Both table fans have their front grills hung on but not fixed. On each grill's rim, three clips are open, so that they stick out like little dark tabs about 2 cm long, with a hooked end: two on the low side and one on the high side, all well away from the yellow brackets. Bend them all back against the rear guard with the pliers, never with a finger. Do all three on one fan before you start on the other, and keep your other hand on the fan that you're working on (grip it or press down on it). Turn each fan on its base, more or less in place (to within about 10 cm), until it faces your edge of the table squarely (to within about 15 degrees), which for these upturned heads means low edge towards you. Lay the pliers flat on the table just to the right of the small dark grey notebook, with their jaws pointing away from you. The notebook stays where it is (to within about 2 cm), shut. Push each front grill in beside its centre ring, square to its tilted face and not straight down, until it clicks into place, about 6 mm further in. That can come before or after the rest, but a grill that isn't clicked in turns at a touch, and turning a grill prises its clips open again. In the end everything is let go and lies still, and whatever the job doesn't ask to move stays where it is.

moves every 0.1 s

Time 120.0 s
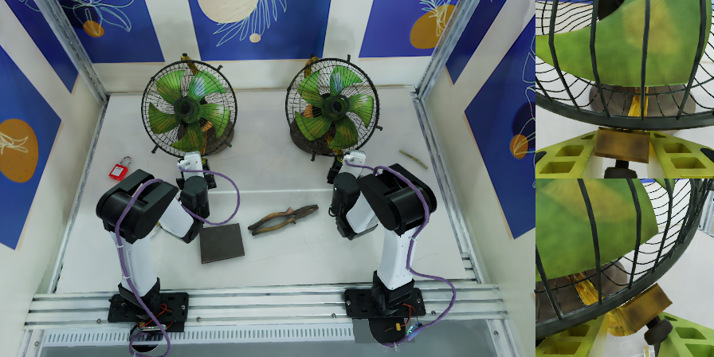C559 R557717398523515596597506476028 L441717396482514597598496519024

R488504502495494494490 L491507499496495503490
R489505501495494494490 L491506499497495503490
R490505499495494495490 L491506498497496503490
R491506499496494495490 L491505498497496503490
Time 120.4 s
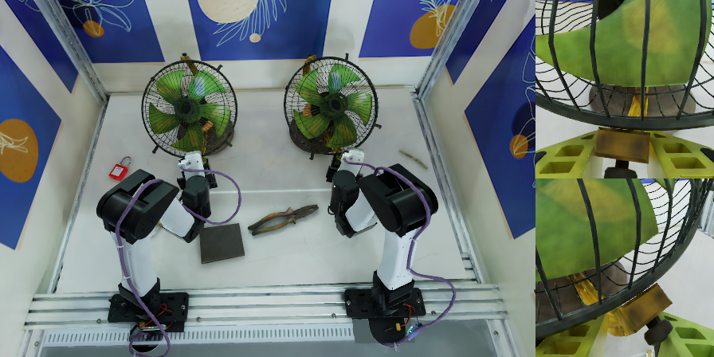C559 R556717399523515596597505476027 L441717396481515597598496520024

R491507498496494495490 L491505498497496503490
R492507498496495496490 L492505498497497503490
R492507498496495496490 L491505498497497503490
R492507498497495497490 L492505498497497503490
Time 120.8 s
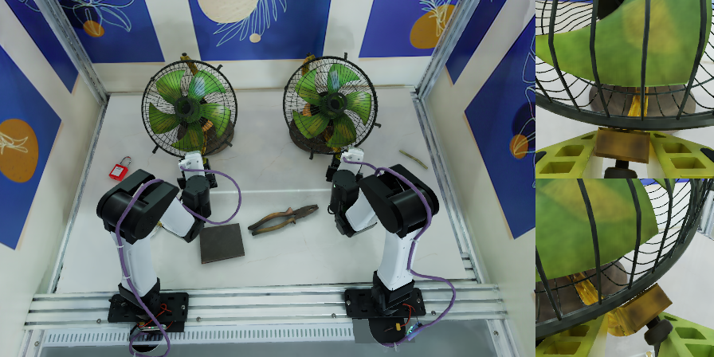C559 R556716399523515596597504476027 L441717396481515597598496520024

R493507498497495497490 L492505498497497503490
R493508498497495498490 L492505498498497503490
R493508498497496498490 L492505498498497503490
R494508498497496498490 L492505498498497503490
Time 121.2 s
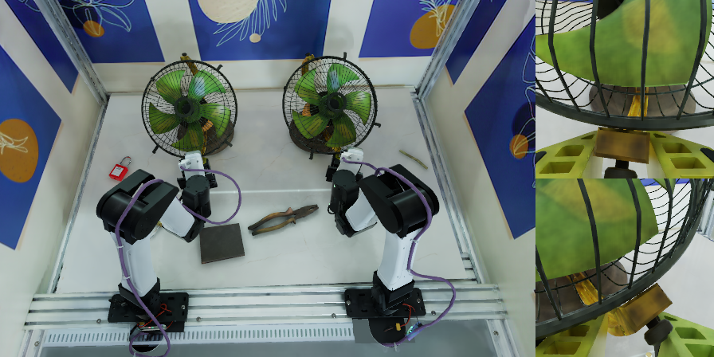C559 R556716399523515596597503476027 L441717396481515597598496520024

R494508498497496498490 L493505498498497503490
R494508498497496499490 L493505498498497503490
R495508498497496499490 L493505498498497503490
R495508498497497499490 L493505498498497503490
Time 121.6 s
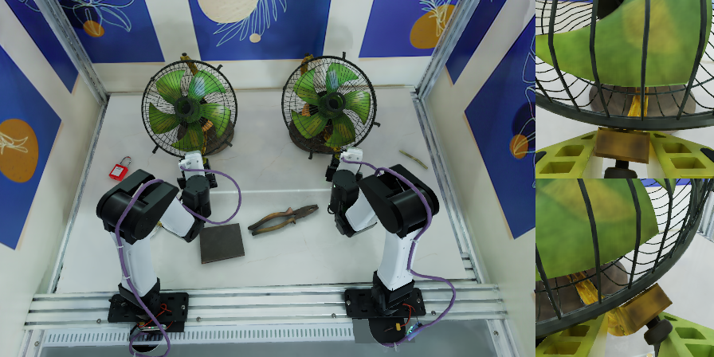C559 R555716399522514596597503477027 L441717396481515597598496520024

R496508498497497499490 L493505498498497503490
R497508498497498499490 L493505498498497503490
R499508498497499500490 L493505498498497503490
R502507499 L493505498498497503490
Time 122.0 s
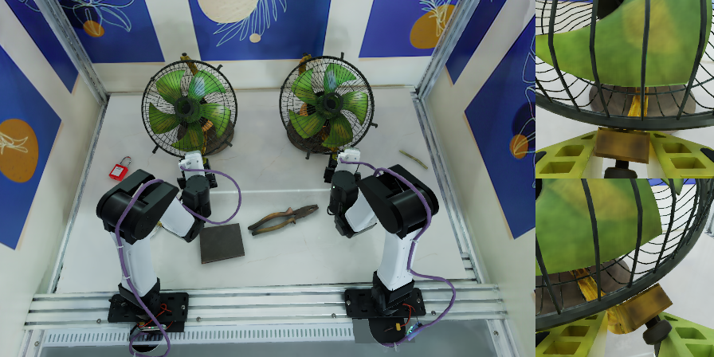C559 R553716399518515597598501481028 L441717396481515597598496520024

R504506499 L493505498498497503490
R504506499 L493505498498497503490
R504505499 L493505498498497503490
R505505499 L493505498498497503490
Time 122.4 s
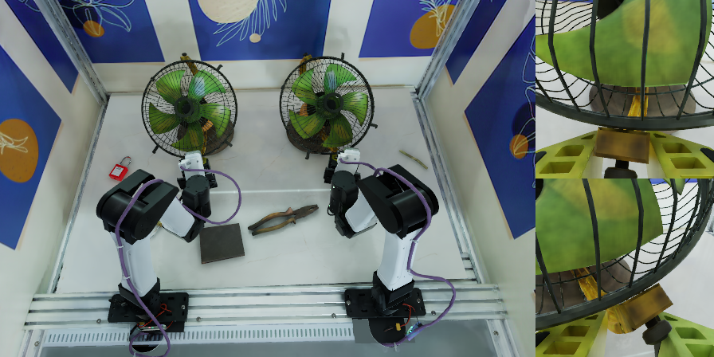C559 R553717398518516597598502482028 L441717396481515597598496520024

R504504499 L493505498498497503490
R504503500 L493505498498497503490
R504503500 L493505498498497503490
R504502500 L493505498498497503490
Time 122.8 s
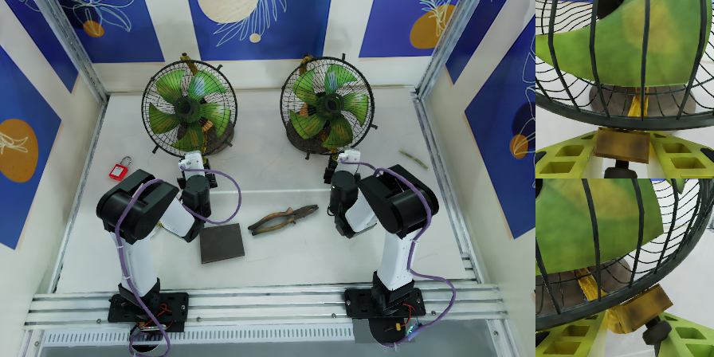C559 R553717398518516597598503481028 L441717396481515597598496520024

R504502500 L493505498498497503490
R504501500 L493505498498497503490
R504501500 L493505498498497503490
R504501500 L493505498498497503490
R503501500 L493505498498497503490
R503501500 L493505498498497503490
R503501500500504499490 L492505498498497503490
R504501499500506499490 L492505497498496503490
R504501499500512499490 L491505497498495503490
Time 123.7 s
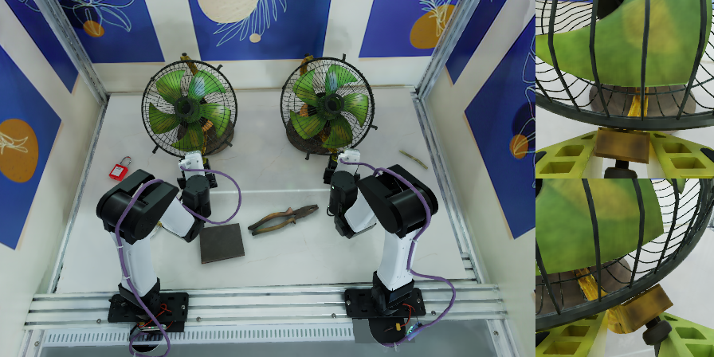C559 R553718398519517597598503481028 L441717396481515597598496520024

R506500498500517498490 L491505497498494502490
R509500498500523498490 L490505496498493502490
R514500498499527499490 L489505495498492502490
R520500496499531499490 L488505495498492502490
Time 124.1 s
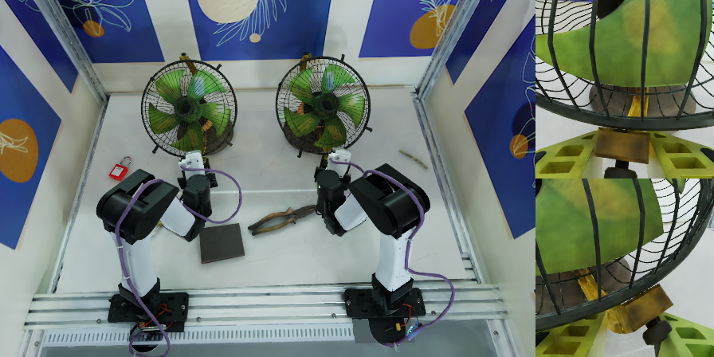C559 R547718398527517595596503473028 L441717396480515597598496521024

R527500495500533498490 L487505494498491502490
R532501493500532498490 L487505494498491502490
R536500492501531498490 L486505494498491502490
R540501491501528498490 L486505493498492503490
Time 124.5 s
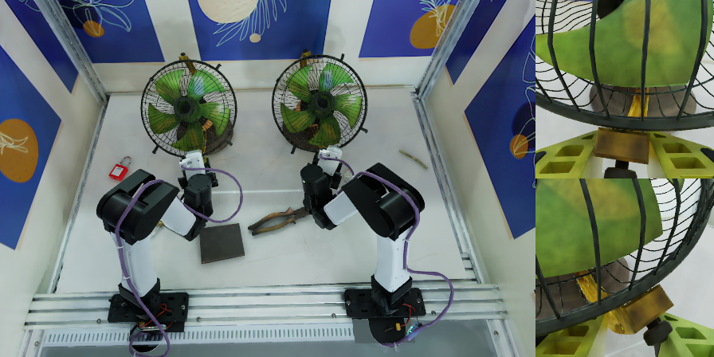C559 R543718399535520592593503464028 L441717396479516596597496522024

R542500490502526497490 L486505493498492503490
R541500490502524497490 L486505493498492503490
R541500490502523497490 L486505493498492503490
R542500490502523497490 L486505493498493503490
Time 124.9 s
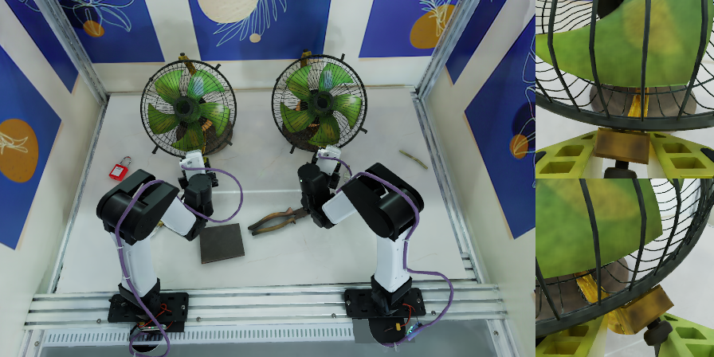C559 R543718399536520591593503463028 L441717396478516596597496523024

R542500490502523497490 L487505494499493503490
R542500490502523497490 L487505494499494503490
R542500490502523497490 L487505494499494503490
R542500490502523497490 L488505494499494503490
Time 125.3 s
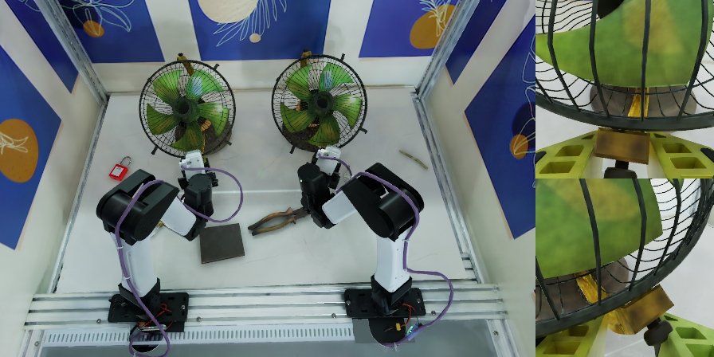C559 R543718399536520591593503463028 L441717396477516596597496524024

R542500490502523497490 L489505494499495503490
R542500490502523497490 L490505495499495503490
R542500490502523497490 L490505495498496503490
R542500490502523497490 L491505495499496502490
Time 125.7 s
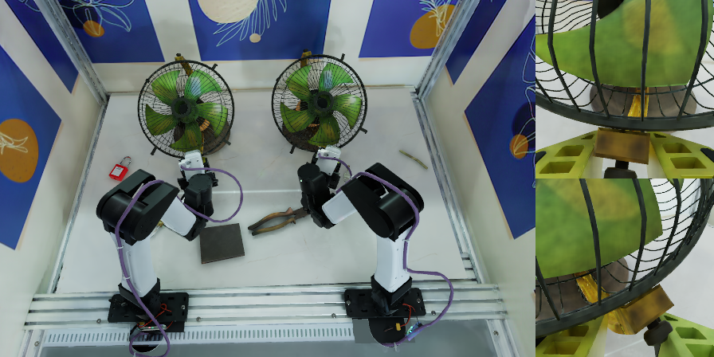C559 R543718399536520591593503463028 L440717396475516596597496525024

R542500490502523497490 L491505495498496502490
R542500490502523497490 L491505495498496502490
R542500490502523497490 L491505495499496502490
R542500490502523497490 L491505495499496503490
R542500490502523497490 L491505495498496503490
R542500490502523497490 L492504496499496502490
R542500490502523497490 L492503497499496502490
R542500490502523497490 L492502497499496502490
R542500490502523497490 L493502497499496502490
R542500490502523497490 L493502497499496502490
R542500490503523497490 L493502497499496502490
R542500490502523497490 L493502497499496502490
R542500490502523497490 L493502497499496502490
R542500490503523497490 L493502497499496502490
R542500490502523497490 L493502497499496502490
R542500490503523497490 L493502497499496502490
R500500500500500500490 L500500500500500500490
hold
R505500500
R506500500
R506500500
R506500500
R506500500
R506500500
R506500500
R507500500500503500490 L500500500500500500531
R509500499500504500490 L500500500500500500531
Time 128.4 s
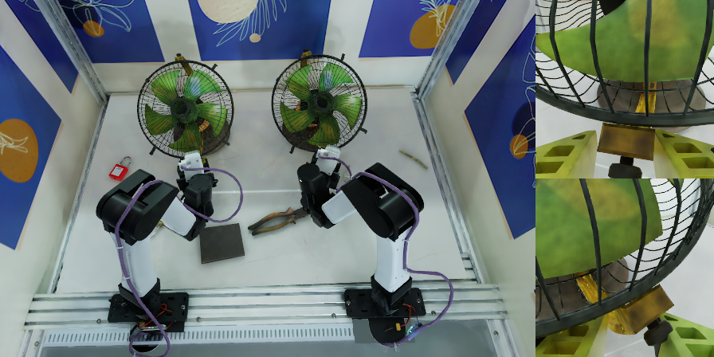C559 R543718399536520591593503463028 L437719394470518594595503530043

R511500498500506500490 L504498502501502497521
R513500497500508500490 L519489508507508490500
R516500496500510500490 L532474500507512485500
R518500495500511500490 L543462490506515482500
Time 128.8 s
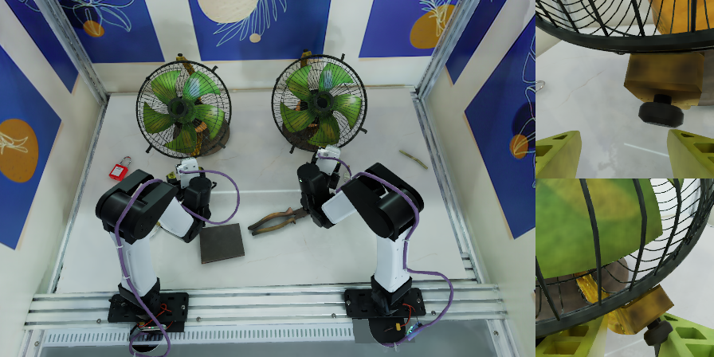C559 R543718399536520591593503462028 L431724390461526588592516536054

R521500494500513500490 L547450476502517482500
R523500493500514500490 L549443468499519482500
R526500492500516500490 L541435470492523485500
R528500491501517499490 L534432473486527489500
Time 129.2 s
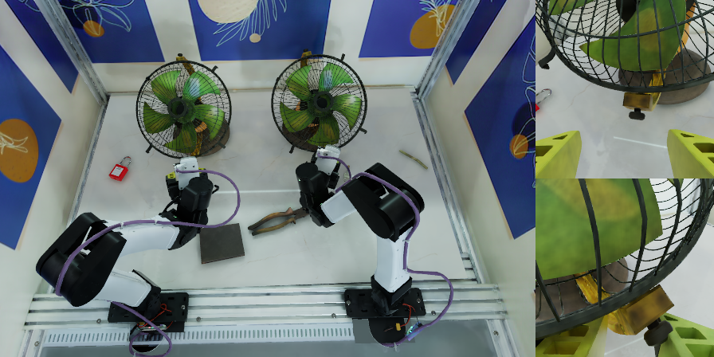C559 R543718399537521591592503462028 L437706379471531590596513526054

R531500490501519499490 L525425496481528491500
R534500490501520499490 L520421514478529490500
R535501489501521499490 L510432533475529491460
R538501488501522499490 L509443541474531489460
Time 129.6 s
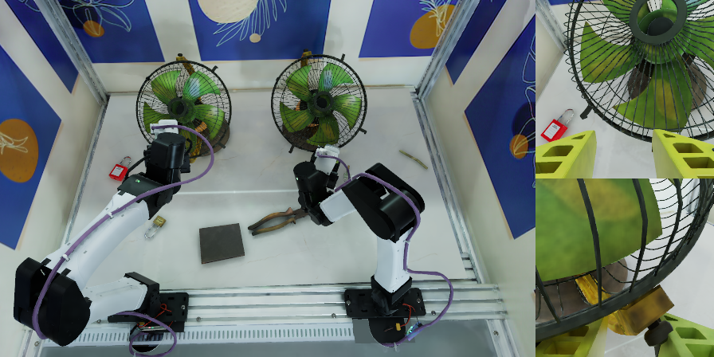C559 R542718399538522590592503460028 L429681386477550584597518517024

R540500487502523499490 L513458546476533487466
R543500486502524498490 L518463546481534484485
R546501485502525498490 L525468538488533482500
R548501484503526498490 L528468533494531481500
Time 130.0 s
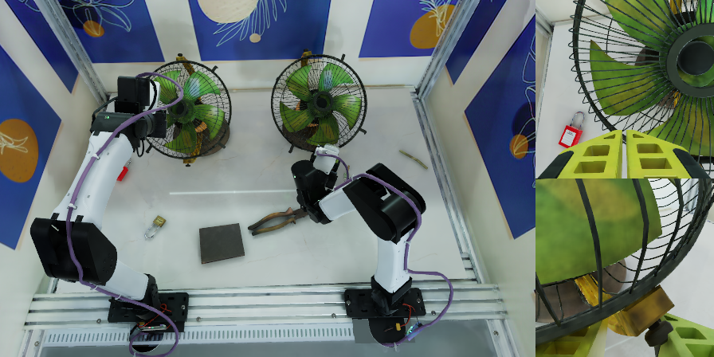C559 R542718399540524589591504458028 L419677400487573567598517500000

R548500483503526498490 L532469525500528481500
R548500483503527497490 L533469523504524482500
R548501482504526497490 L535468521508521483500
R548500483504525497490 L534466522510518483500
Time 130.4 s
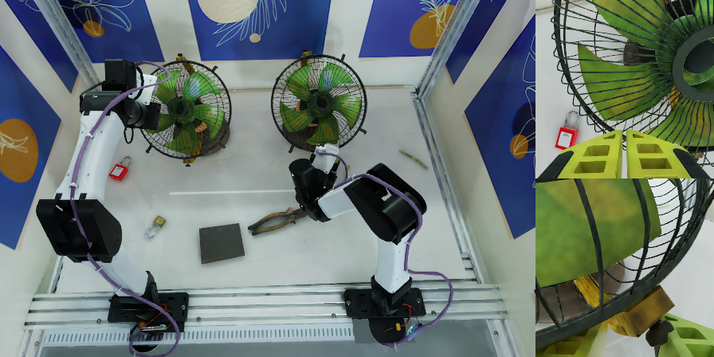C559 R542718399541525588590504456028 L418678403498581558598512487000

R548500483504524496490 L534464520512515484500
R548500483504524496490 L534463519514513485500
R548500483504524496490 L534463518515512485500
R548500483504524496490 L534462519516512485500
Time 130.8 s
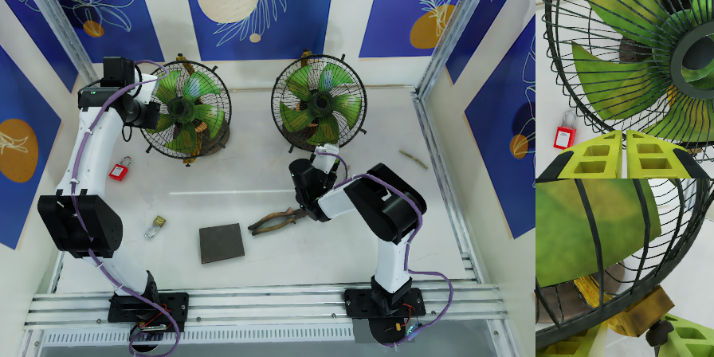C559 R542718399541525588590504456028 L418679403500583556598511485000

R548500483504524496490 L534462520516511485500
R548500483504524496490 L533461520516511485500
R548500483504524496490 L531465519515510486500
R548500483504524496490 L528473516513509487500
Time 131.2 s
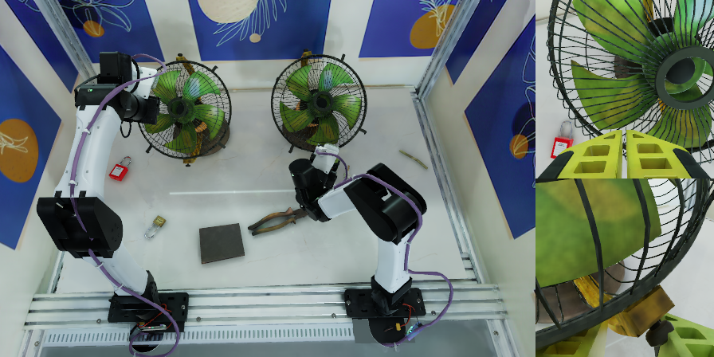C559 R542718399541525588590504456028 L420674405505579561598507482000

R548500483504524496490 L524480513510508489500
R548500483504524496490 L520484510509507491500
R548500483504524496490 L516487507507505493500
R548500483504524496490 L512490505505504494500
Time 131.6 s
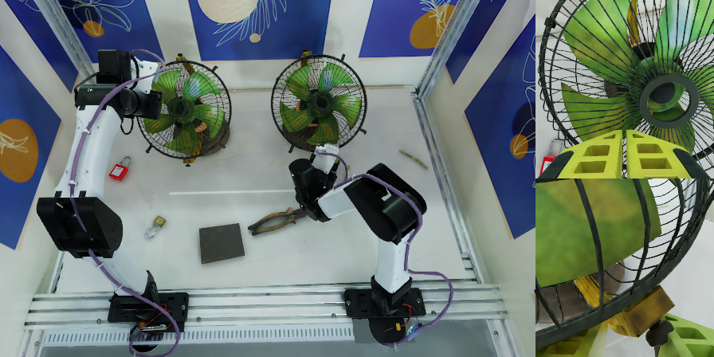C559 R542718399541525588590504456028 L424671408512575565598502479000

R548500483504524496490 L509494501503503496500
R548500483504524496490 L505496499501502498500
R548500483504524496490 L502498497
R548500483504524496490 L501499497
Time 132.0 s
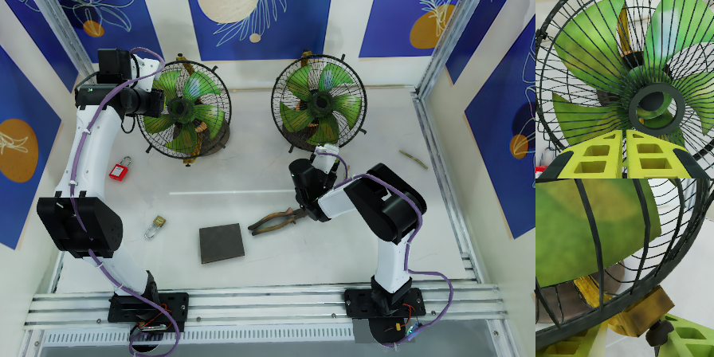C559 R542718399541525588590504456028 L426670409516573566597500476000

R548500483504524496490 L499499497
R548500483504524496490 L499499497
R548500483504524496490 L499499497
R548500483504524496490 L499500497
R548500483504524496490 L499501498
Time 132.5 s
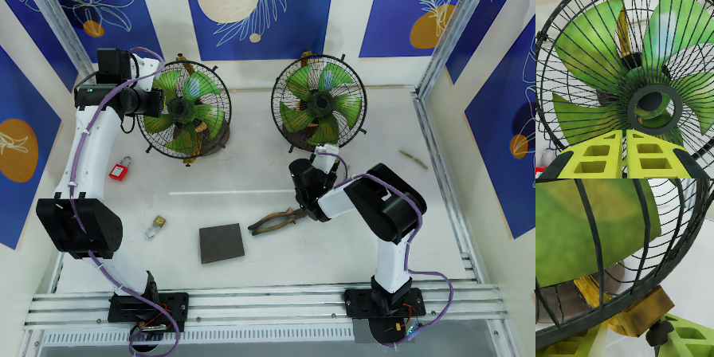C559 R542718399541525588590504456028 L426669408516572567597500476000

R548500483504524496490 L499502498
R548500483504524496490 L499503498
R548500483504524496490 L499503499
R500500500500500500490 L500500500500500500500
hold
R506499500
R506499500
R506500500
R506500500
R506500500
R506499500
R506499500
R506493505503493500517
R507487510506485499517
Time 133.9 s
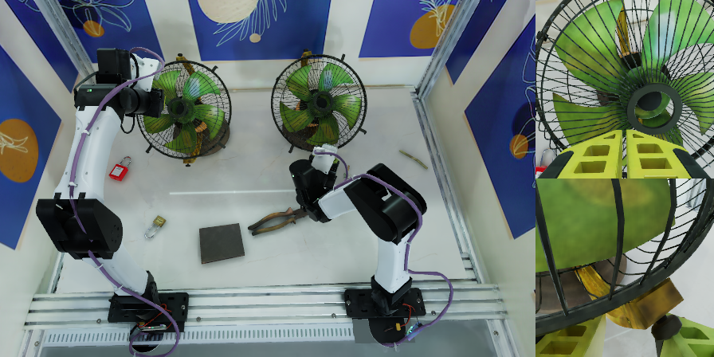C559 R541723398535531589594492466036 L426669408516573567597500476000

R514483512510479502513
R524457522523484516500
R529439530529484525500
R528429533532483528500
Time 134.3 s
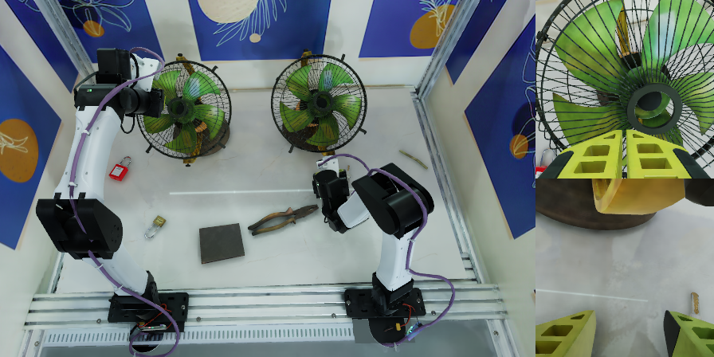C559 R546736395507547588598479503043 L426669408516573567597500476000

R528423536532481529500
R530421537531479528500
R533421538530478527500
R534423538528477525500
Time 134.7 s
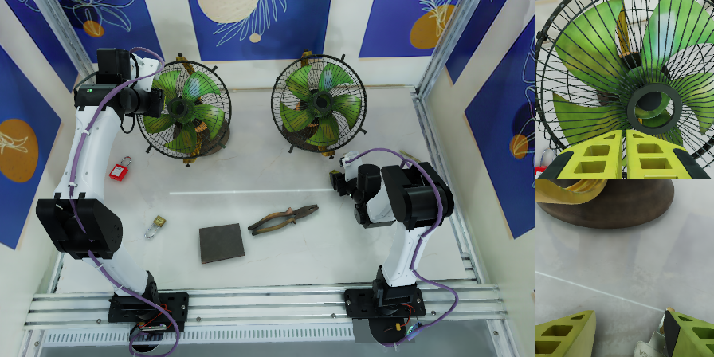C559 R556736398475546585595495531043 L426669408516573567597500476000

R534426543526477522500
R535430546524477519500
R536437544520478516500
R537447539516479513500
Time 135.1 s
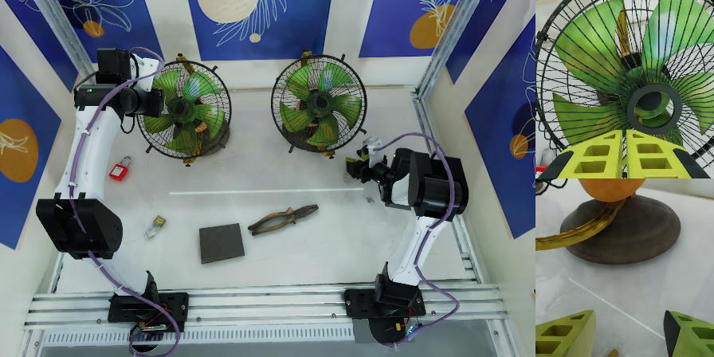C559 R563729408442532575580505560043 L426669408516573567597500476000

R538453538513482511500
R539457538510485508500
R539462538508491506500
R540466538507496503500
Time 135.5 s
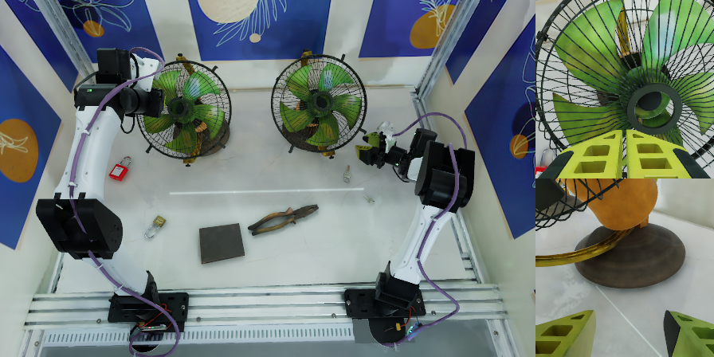C559 R568724416422522559561506579043 L426669408516573567597500476000

R539469537507502501500
R541471538507506499500
R537473532506510499500
R534474527505512498500
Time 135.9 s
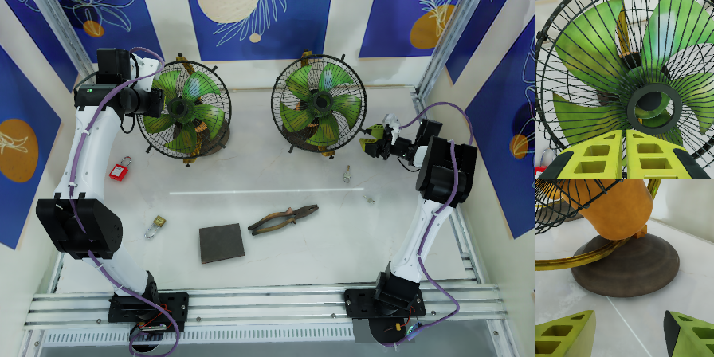C559 R571722420417518553554505584043 L426669408516573567597500476000

R532476523504513498500
R532476524504514497500
R533475525504514497500
R533475526505514497500
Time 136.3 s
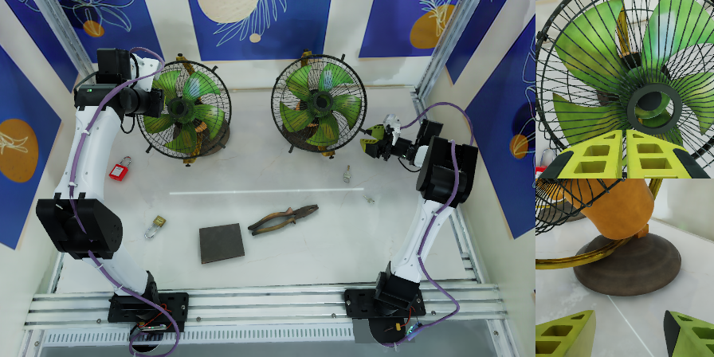C559 R572722420417518553555505584043 L426669408516572567597500476000

R530476525505514497500
R523480522503512498500
R514482519503510498500
R509483516503507498500
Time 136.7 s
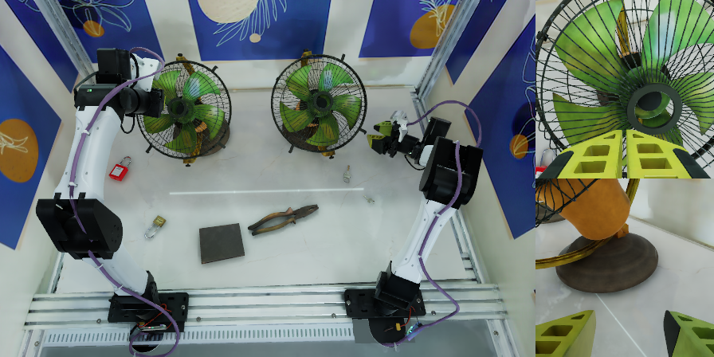C559 R578720423421519559560504580043 L426669408516572567597500476000

R507483513503506499500
R505484510504504500500
R503485507504502500500
R501486504504501500500
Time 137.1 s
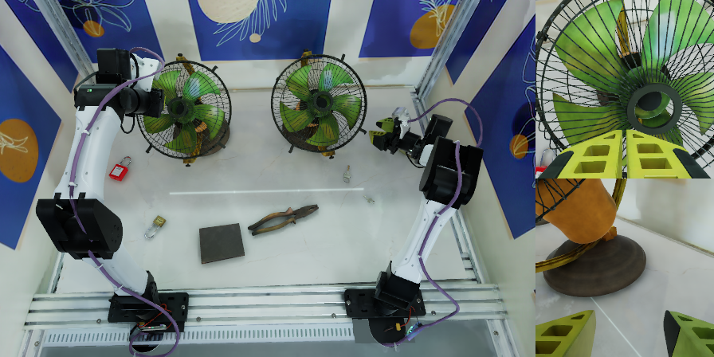C559 R579719426424519562564503577043 L426669408516572567597500476000

R500489502
R500492501
R499498500
R499502499
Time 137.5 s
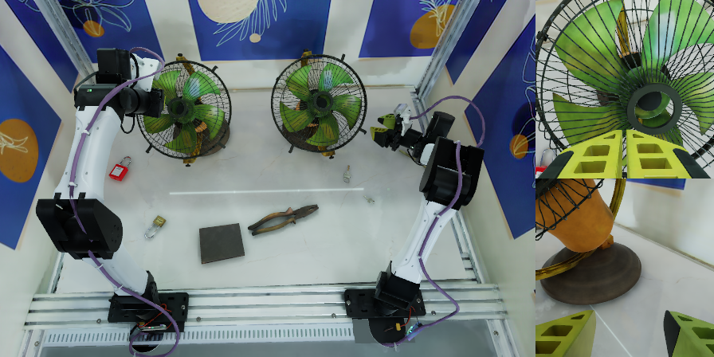C559 R580715426425518563564500577043 L426669408516572567597500476000

R499503498
R499504498
R499504498
R499504498
R499503498
R499503498
R499504498
R499503498
R499510486497503499515
R498517473495507498515
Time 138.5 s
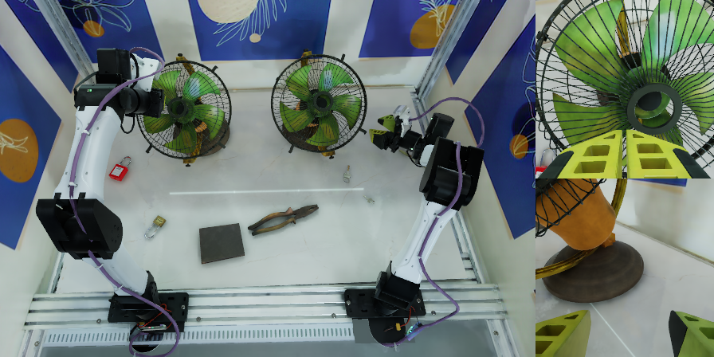C559 R579718424425519563565503576053 L426669408516572567597500476000

R490517454493513495508
R487509447496517491500
R479498444498519489500
R474491447500520489500
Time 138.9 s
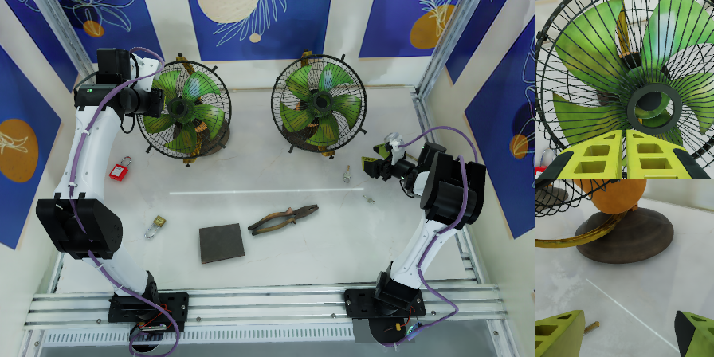C559 R571723401436530570575507566057 L426669408516572567597500476000

R465491450500520491500
R462493452500521492500
R461486467502525495500
R460478481505529498500
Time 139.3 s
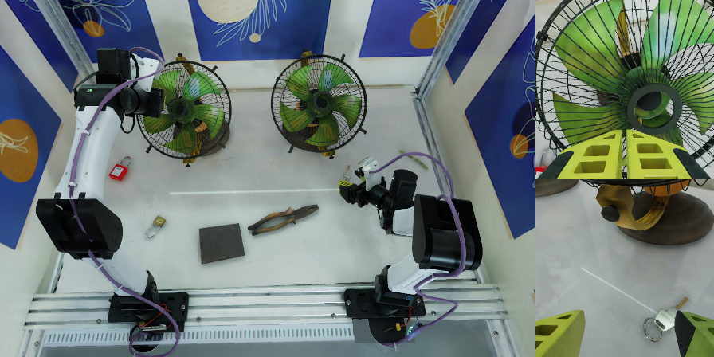C559 R552722381447538576583502556057 L426669408516572567597500476000

R472470507509531502500
R488467525510535505500
R506477535511533506500
R512484538513528507500
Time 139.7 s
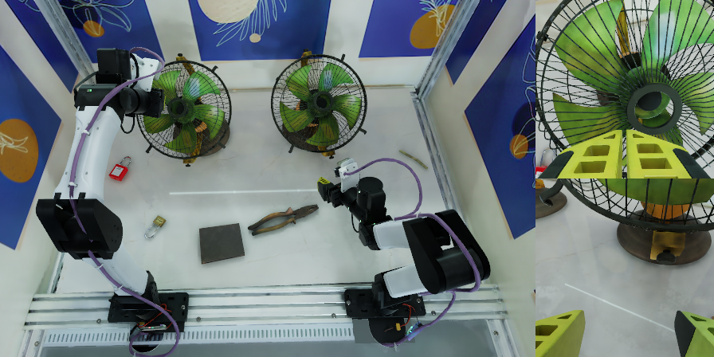C559 R541718383463534587592500539057 L426669408516572567597500476000

R510489538514520507500
R506486537515515507500
R500477537516510506500
R497475537515507506500
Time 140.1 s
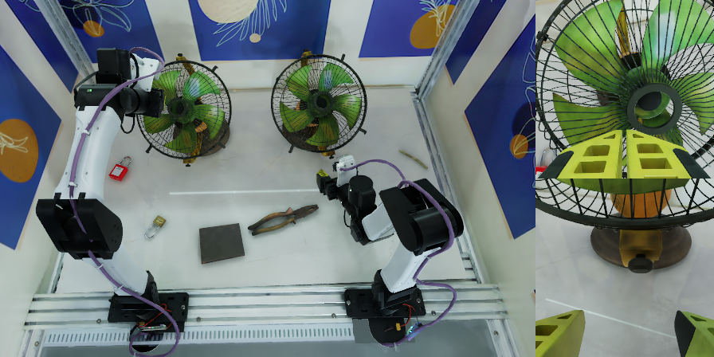C559 R543721391473529592596500528057 L426669408516572567597500476000

R496479532512505505500
R497486527509504504500
R498490521506504503500
R499492519505504502500
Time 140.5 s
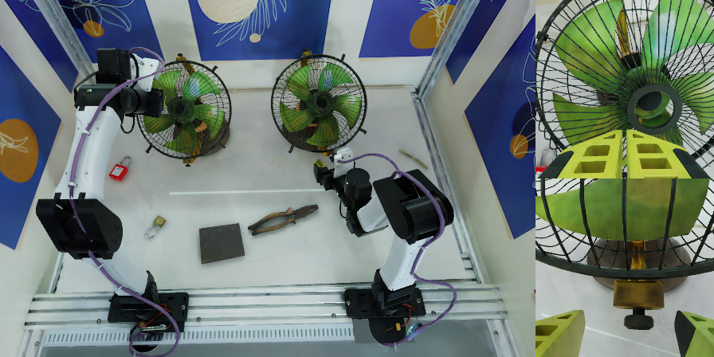C559 R541718397473523594596500527057 L426669408516572567597500476000

R500493515505504502500
R501496511504504502500
R502497508503503502500
R501494508504503502500
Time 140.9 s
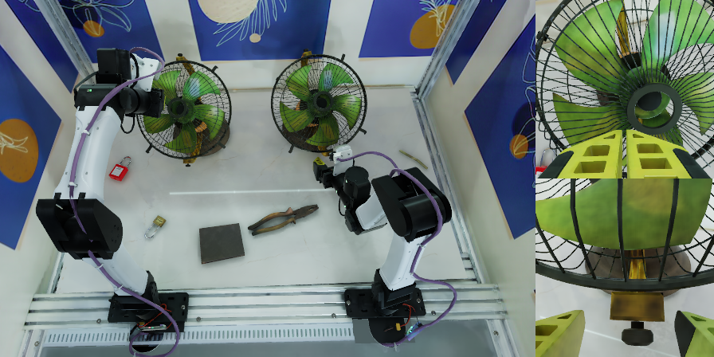C559 R541718399474523594596500527057 L426669408516572567597500476000

R501494508504503502500
R501494508504503502500
R501494507503503502500
R501495504502502502500
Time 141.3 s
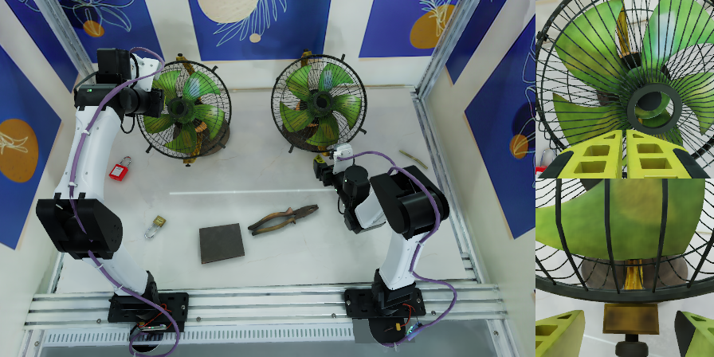C559 R541717400476520595597500525057 L426669408516572567597500476000

R500496502
hold
hold
hold
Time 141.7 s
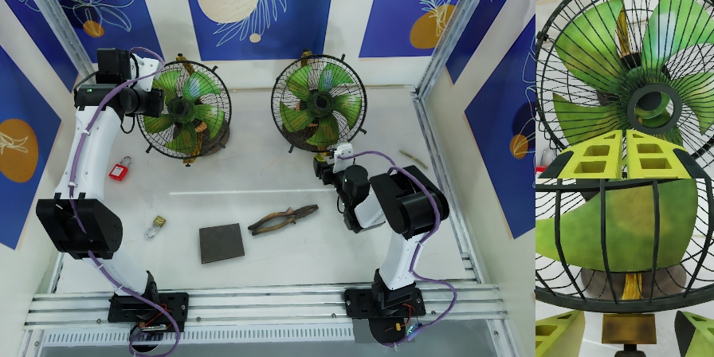C559 R541716401476519595597501524057 L426669408516572567597500476000

hold
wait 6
R500502500500500499460
R500502500500500499460
R500501500500500499470
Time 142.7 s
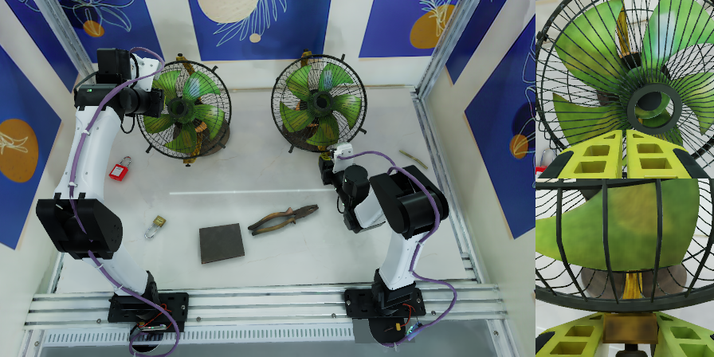C559 R541717401476519595597501524023 L426669408516572567597500476000

R500501500500500499486
R500501500500500499486
R500501500500500500486
R503501501500498500490
R506501501500497500490
R513500503500492500490
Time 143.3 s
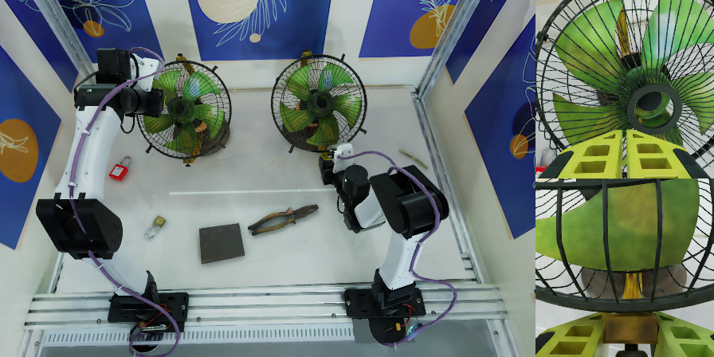C559 R542717401475519595597501525023 L426669408516572567597500476000

R520500505500489499490
R528500507500484499490
R531499509500481499490
R535499513500479500490
